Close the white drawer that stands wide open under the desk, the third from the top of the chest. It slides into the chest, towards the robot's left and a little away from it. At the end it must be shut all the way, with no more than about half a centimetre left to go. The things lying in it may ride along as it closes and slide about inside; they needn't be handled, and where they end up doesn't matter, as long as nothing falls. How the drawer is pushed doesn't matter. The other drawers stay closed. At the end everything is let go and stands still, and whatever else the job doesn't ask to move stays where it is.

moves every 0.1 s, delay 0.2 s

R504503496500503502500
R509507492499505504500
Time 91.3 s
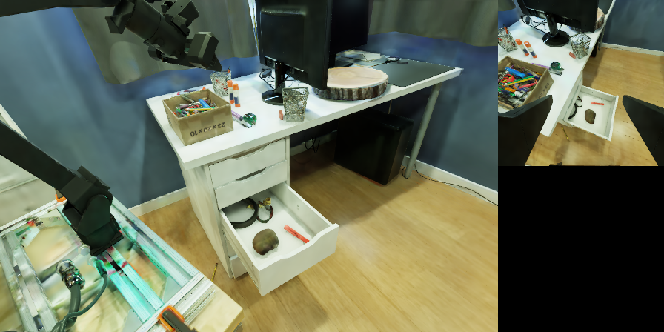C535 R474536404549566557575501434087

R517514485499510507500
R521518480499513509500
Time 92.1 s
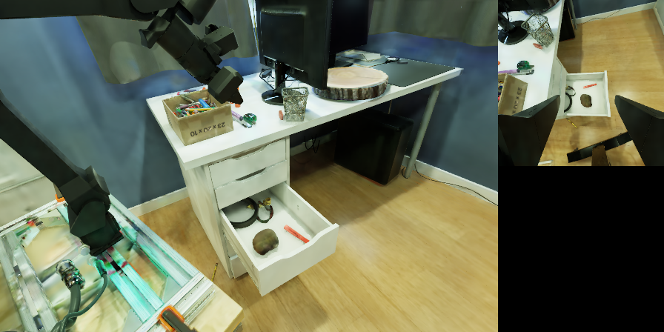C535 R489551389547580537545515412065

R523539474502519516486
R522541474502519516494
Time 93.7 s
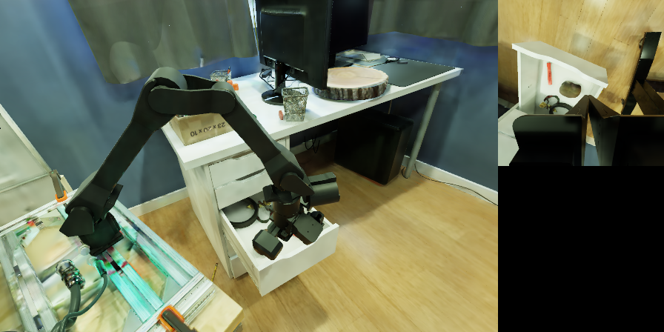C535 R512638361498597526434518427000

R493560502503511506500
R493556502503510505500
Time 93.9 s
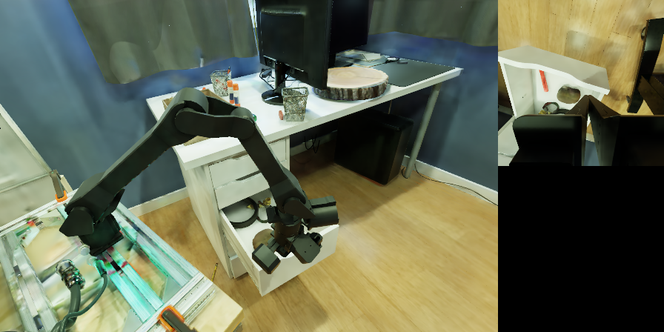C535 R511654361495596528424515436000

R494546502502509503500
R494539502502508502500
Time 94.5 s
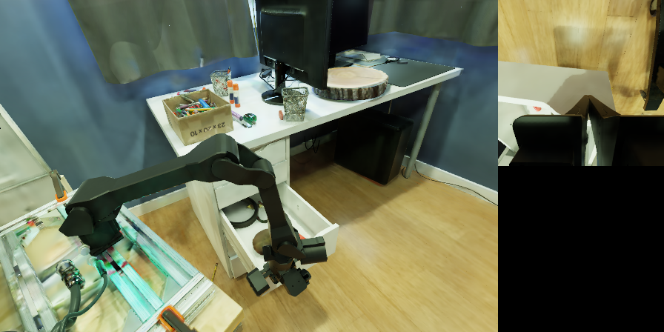C535 R506679362494594533415512449000

R500505501
hold
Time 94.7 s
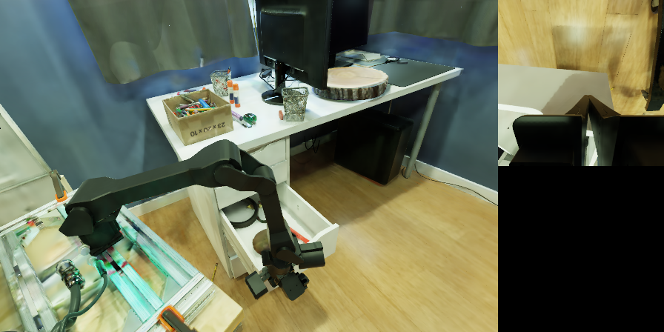C535 R506681362494594533414512450000

hold
hold
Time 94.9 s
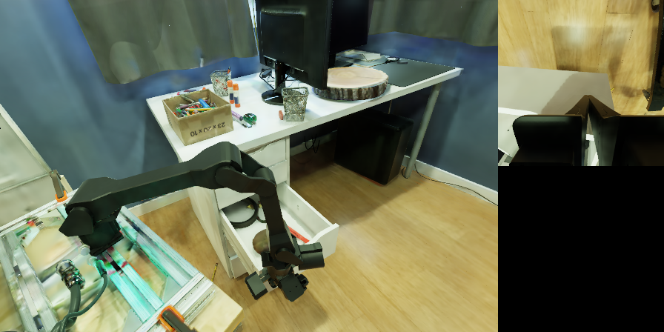C535 R506681362494594534414512451000

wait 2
R497500505
R495500510500501500500
R492500514
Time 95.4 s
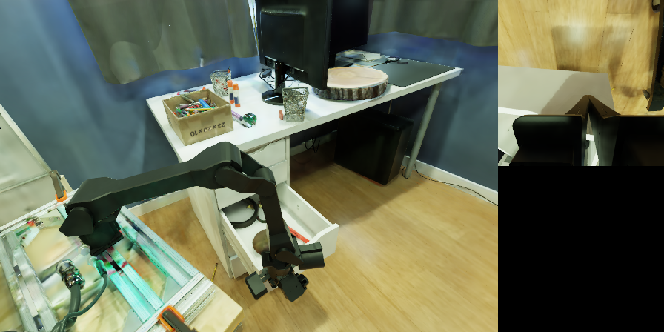C535 R506682362494594534414512450000

R492500516
R488500521502500500500
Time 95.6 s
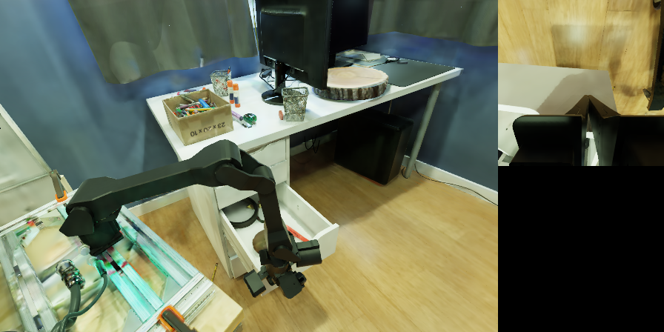C535 R504682365494594534414512451000

R486500527
R482500535503499499500
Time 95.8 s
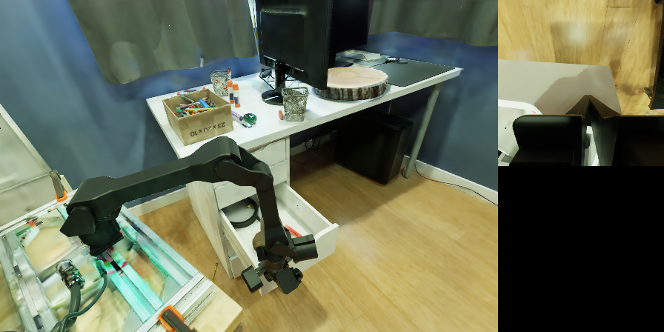C535 R502682368495594533413513452000

R479499541503499499500
R477499542504499499500
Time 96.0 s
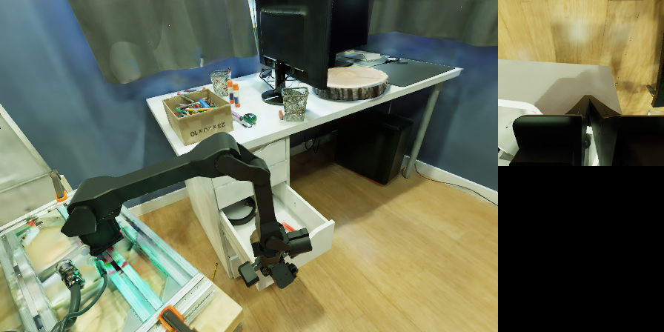C535 R500682372495594534414513452000

R478500542504500500500
R479499542504500500500
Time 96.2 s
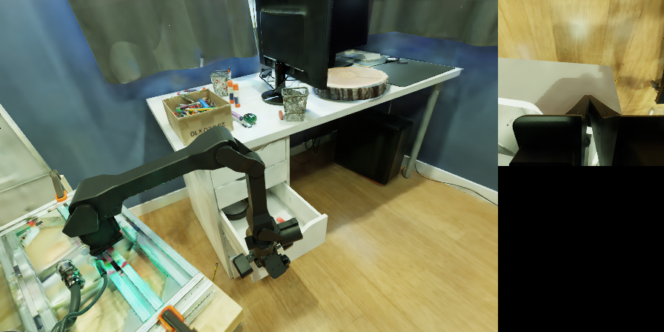C535 R494682382496593536414515451000

R478499542504499500500
R478500542505499500500
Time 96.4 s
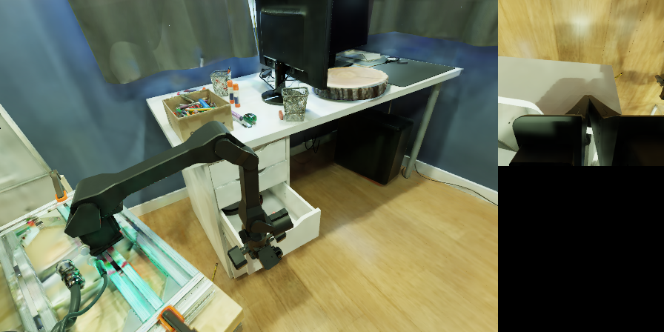C535 R490682390496592539414516452000

R479500542505499500500
R478499542505499500500
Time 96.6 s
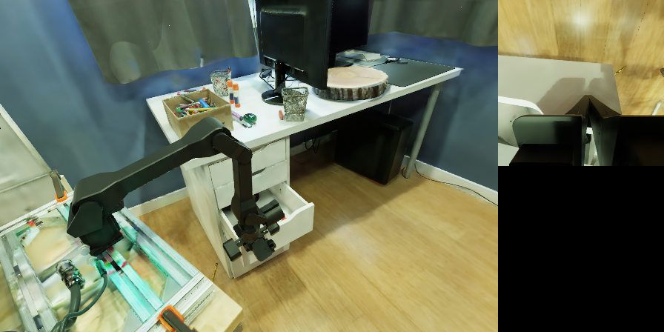C535 R487682396496591540414517452000

R479499542505499500500
R478499542505499500500
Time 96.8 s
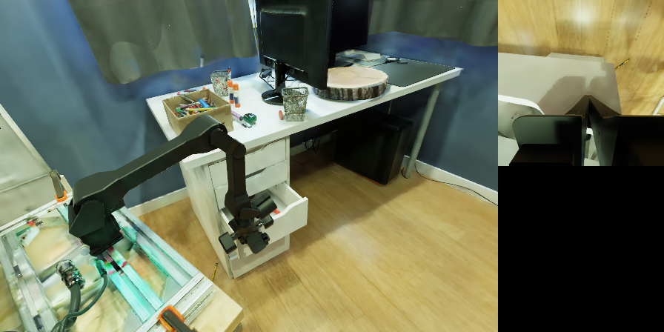C535 R483682404496590543414519452000

R479499542505499500500
R480499538505499500500
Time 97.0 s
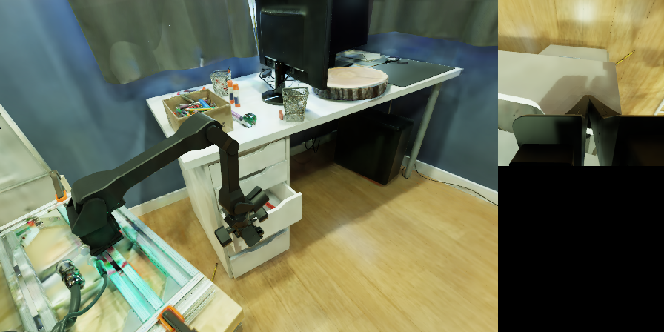C535 R478682412495589546415520452000

R483498535505499500500
R486499528504499501500
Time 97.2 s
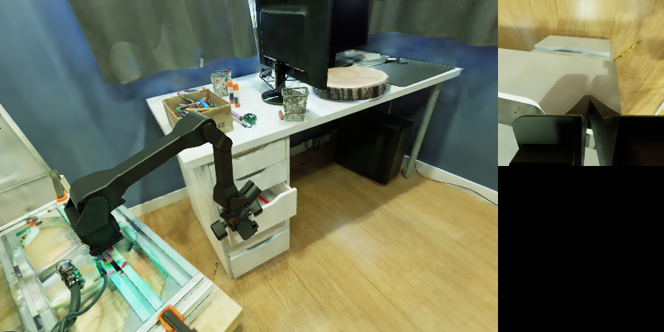C535 R473682422495587549415522452000

R489499523503499501500
R492499517
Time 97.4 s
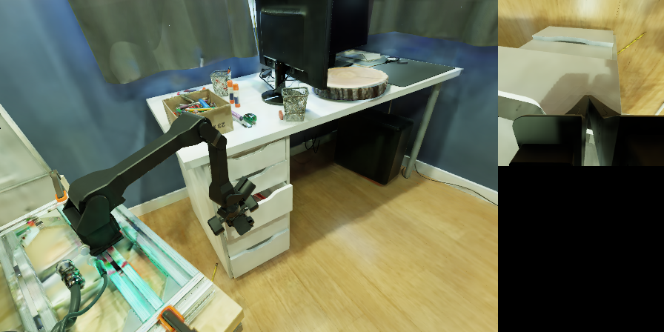C535 R471682426495586551415523453000

R495499513
R496499510
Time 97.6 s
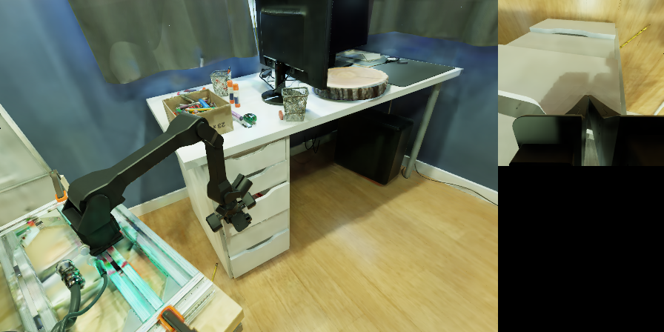C535 R468682430494585552415523452000

R497499508
R498499506
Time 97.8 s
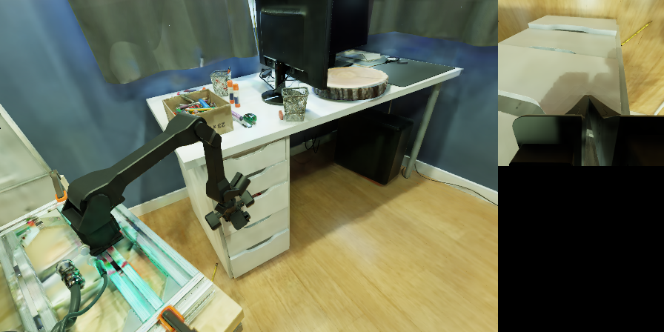C535 R467682432493585553415523452000

R498499505
R498499504
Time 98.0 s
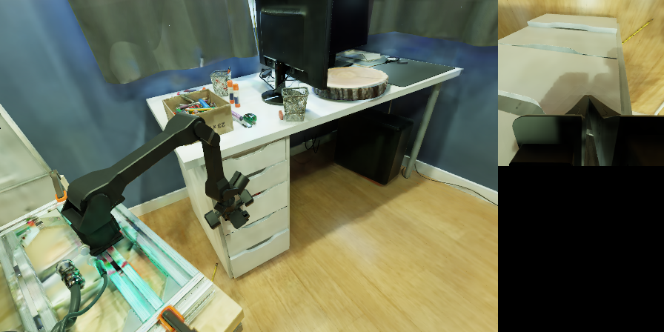C535 R467682433493585553415523452000

R498500504
R500499503
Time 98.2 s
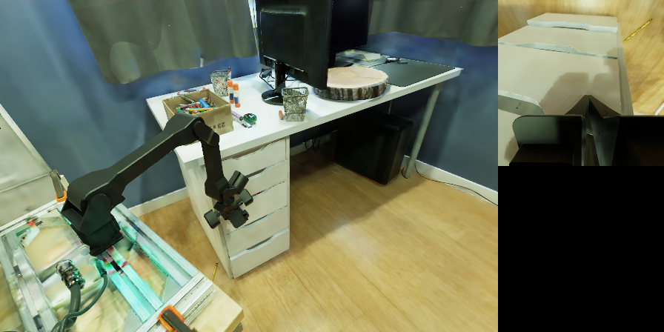C535 R466682434494585552415523452000

R500498503
hold
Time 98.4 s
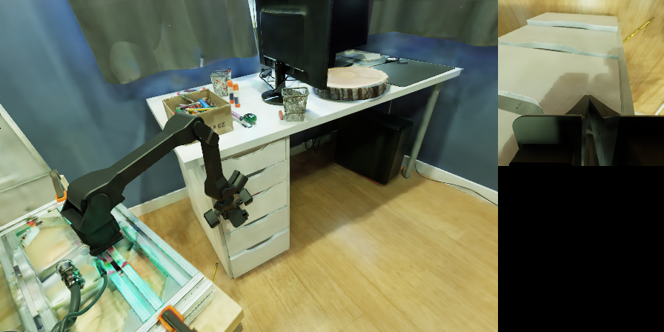C535 R466682434494585553415523452000

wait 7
R503500494
R506501487
R512497477499501500540
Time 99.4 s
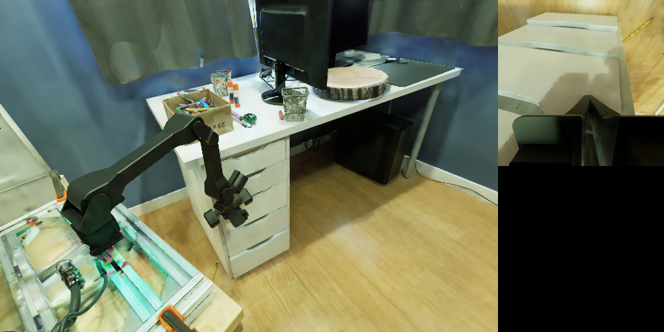C535 R466682434493585553415523452000

R515494470497501499540
R516490467495501500540
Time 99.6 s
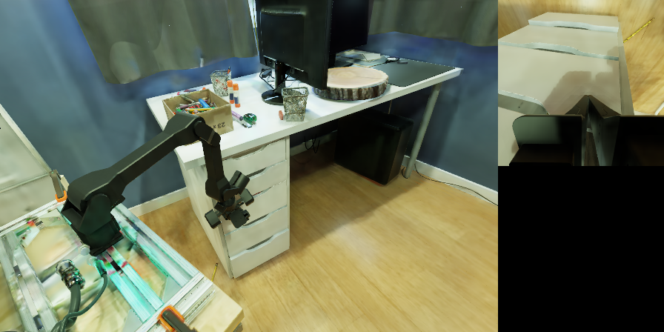C535 R468681431494585553415523452008

R515489466495501500540
R514487470496501500538
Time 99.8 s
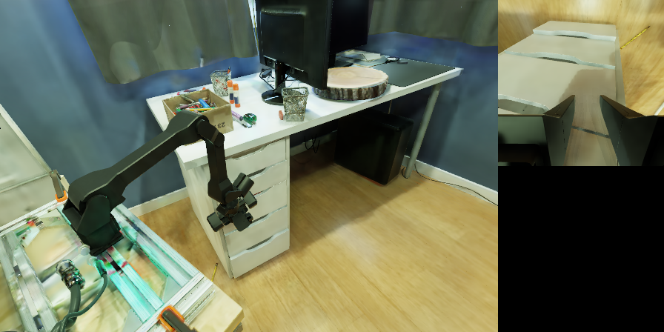C535 R471679426495585552415523453039

R512487473496501500526
R507489482497501500505
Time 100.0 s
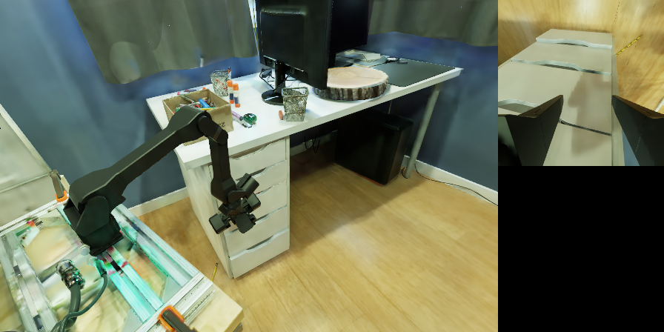C535 R475676419495587549415522452082

R505492486
R502497493
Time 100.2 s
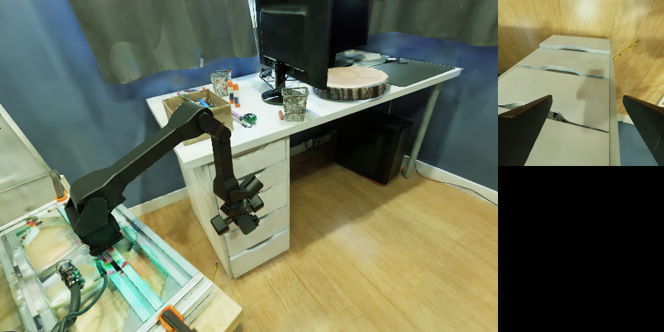C535 R477673416495588547415521452086

R501500496
R499501497
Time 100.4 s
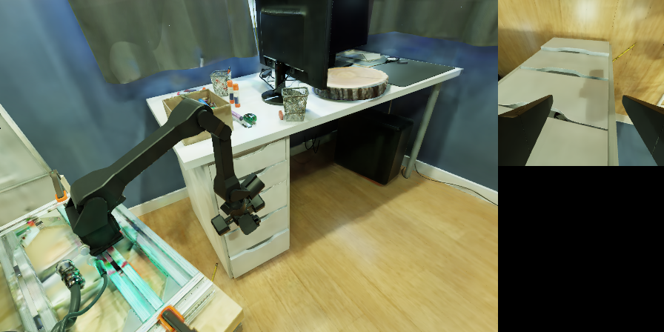C535 R478672415496588547415521453086

R500501498
R499501498
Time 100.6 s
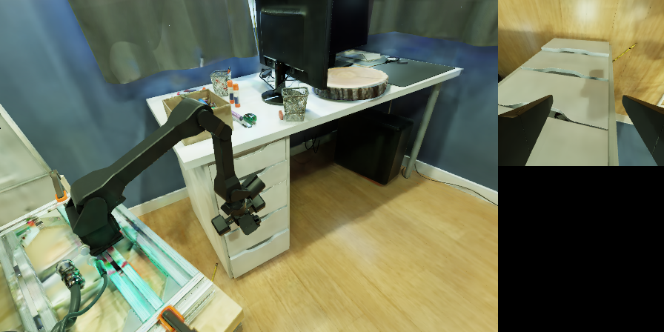C535 R478672414496588547415521452086

R499501498
hold
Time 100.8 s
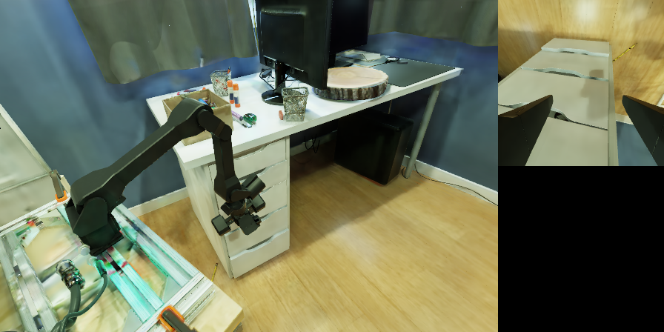C535 R478672414496588547415521452086

hold
hold
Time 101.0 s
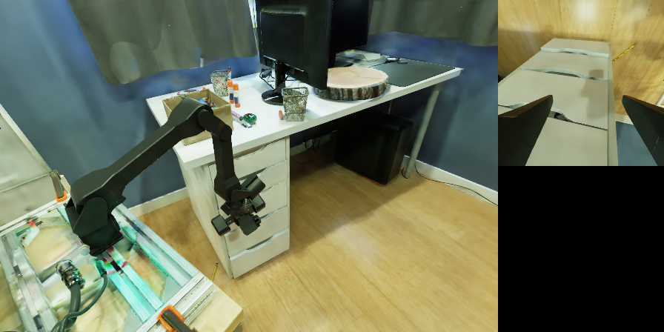C535 R478672414496588547415521453086

hold
hold
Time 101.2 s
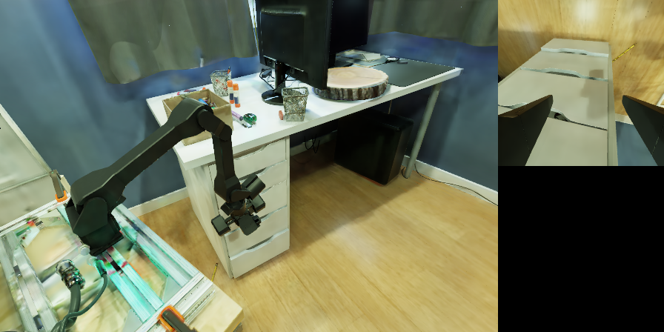C535 R478672414496588547414521453086

hold
hold
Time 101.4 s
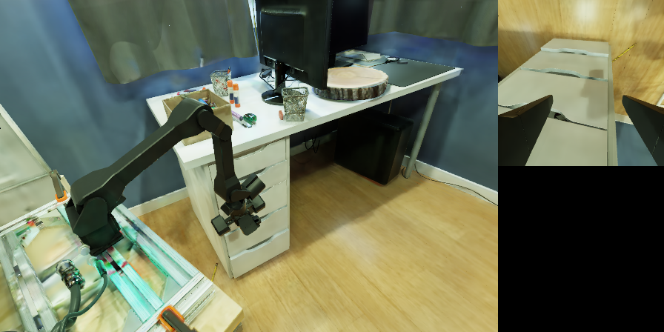C535 R478672414495588547414521453086

hold
hold
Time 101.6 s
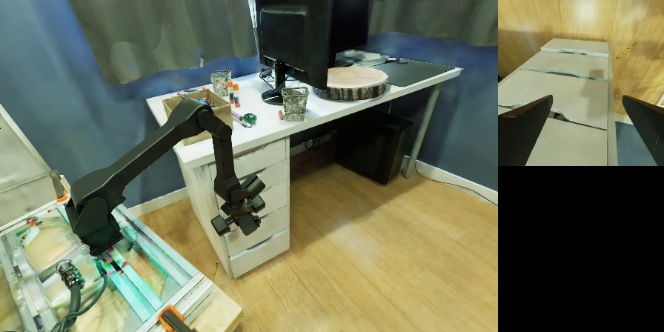C535 R478672414495588547414521453086

done
